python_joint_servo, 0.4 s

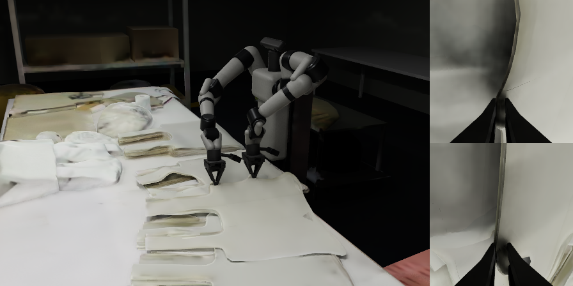R joints -58 -17 -77 -62 -33 -13 -64, 374 271 74, 3 23 -97, 7 97 23, 11. L joints -91 79 -114 -119 -62 -40 -39, 211 281 83, 1 14 -99, 6 99 14, 8. Camera 937 1751 820, -33 -88 -34, -94 35 0
right.servo_j([-1.018, -0.297, -1.349, -1.085, -0.583, -0.229, -1.111])
right.gripper.move(0.011)
left.servo_j([-1.589, 1.373, -1.992, -2.075, -1.087, -0.698, -0.681])
left.gripper.move(0.008)

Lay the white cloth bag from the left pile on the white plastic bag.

right.servo_j([-1.044, -0.292, -1.340, -1.105, -0.551, -0.220, -1.156])
right.gripper.move(0.000)
left.servo_j([-1.600, 1.375, -1.990, -2.088, -1.074, -0.701, -0.699])
left.gripper.move(0.000)
